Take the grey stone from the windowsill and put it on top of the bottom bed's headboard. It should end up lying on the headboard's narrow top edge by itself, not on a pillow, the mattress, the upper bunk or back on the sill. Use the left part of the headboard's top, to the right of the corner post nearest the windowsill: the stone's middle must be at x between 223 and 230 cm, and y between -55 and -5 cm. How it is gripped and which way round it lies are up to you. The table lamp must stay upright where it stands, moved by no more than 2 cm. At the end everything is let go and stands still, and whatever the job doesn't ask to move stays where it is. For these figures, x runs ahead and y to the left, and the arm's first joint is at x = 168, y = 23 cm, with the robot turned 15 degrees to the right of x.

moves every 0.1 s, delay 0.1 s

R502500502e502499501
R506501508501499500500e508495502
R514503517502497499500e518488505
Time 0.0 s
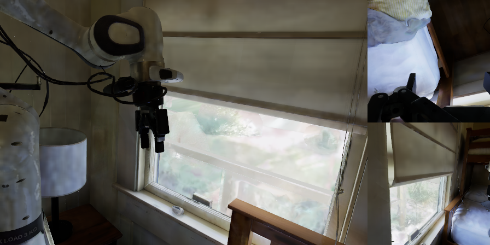C513 R485559399514598483450522584088e373475350

R523506529503495498500e530481510
R532509541503492498500e545474515
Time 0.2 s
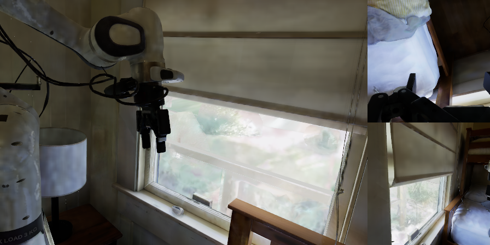C513 R487559400516598485449521584088e374474350

R539513553504491499500e559468522
R545518564504489499500e573465530
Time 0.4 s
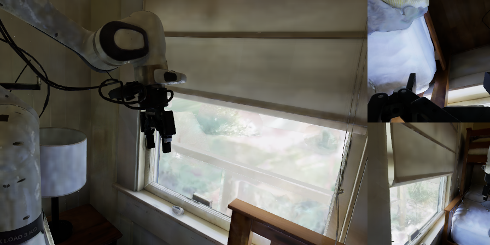C513 R490561406518598488447520582088e378471352

R550526574505489499500e584466538
R552535582506488499500e593470547
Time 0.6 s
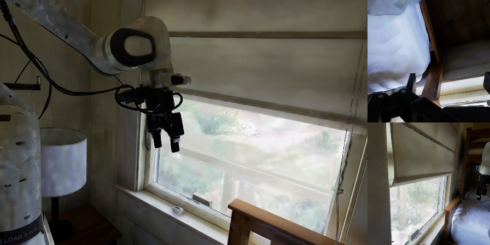C513 R495563414521597492442519580088e386467355

R552544589506488499500e599477556
R549554594506488499500e602487564
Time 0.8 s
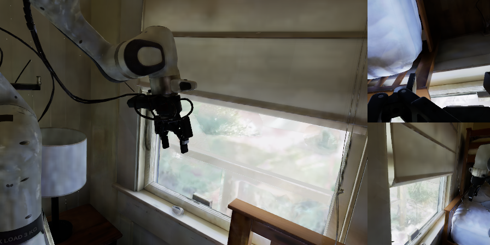C513 R501567426523597497437517576088e397463360

R544563598507488499500e603498572
R538573600508488499500e600510578
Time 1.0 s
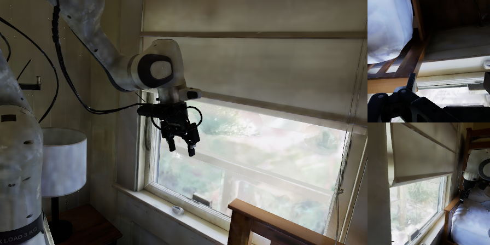C513 R507574439524597503432514572088e410461368

R530581599508488499500e595523582
R522587596508488499500e588534584
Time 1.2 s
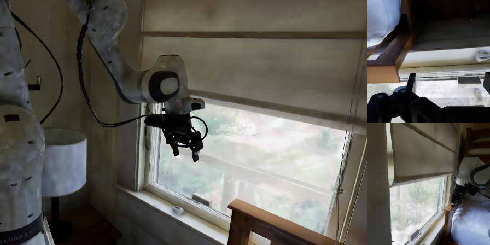C513 R511584453524597509428512568088e423461378

R513592591508488499500e579545585
R505594585508489499500e568554583
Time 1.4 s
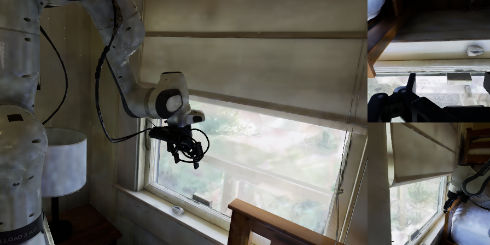C513 R512596466523596515423509563088e434465389

R498594576508490498500e557561579
R493591567508490498500e547564573
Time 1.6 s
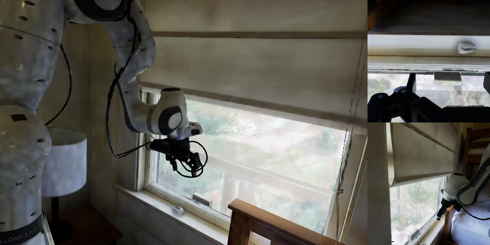C513 R511610477522595521419506559088e444472400

R488585557508491498500e537565565
R486578548508492499500e528563557
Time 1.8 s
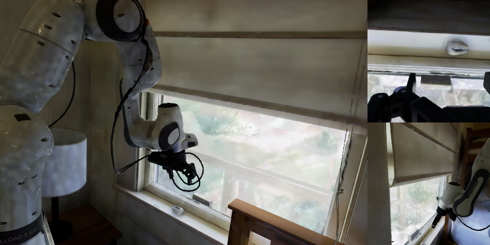C513 R508623486521594526416504555088e450480410

R486568539507493499500e520559548
R488556532506494498500e514551539
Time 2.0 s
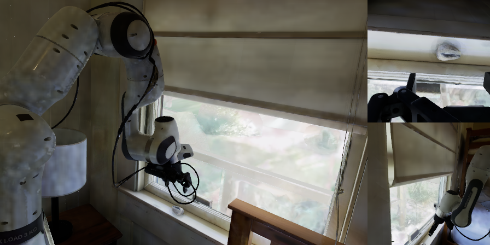C513 R504635492519593530414501551088e454489418

R491543525505495498500e508541530
R495528519504496498500e504529520
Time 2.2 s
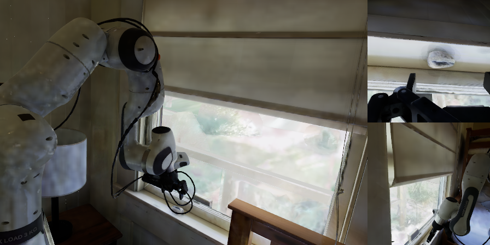C513 R501643495518593533413500549088e457496423

R502514513502498498500e502517512
R506504510
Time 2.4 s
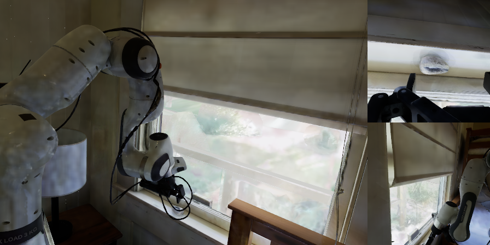C513 R499648497518592535412499547088e457500426

R507498508
R506497507
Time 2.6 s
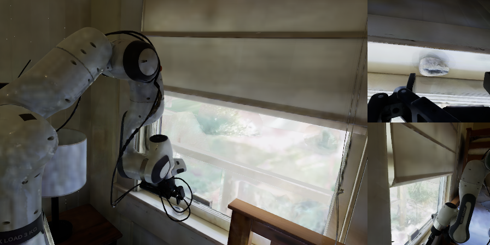C513 R499649497518592535412499547088e458501427

R504498506
R504498505
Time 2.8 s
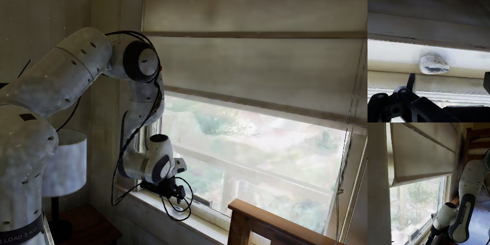C513 R500649498518592535412499547088e458501427

R503499504
R502500503
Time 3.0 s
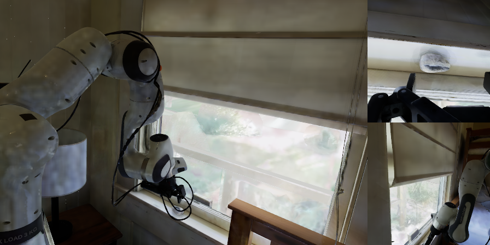C513 R500649499519592535412500547088e457501427

hold
hold
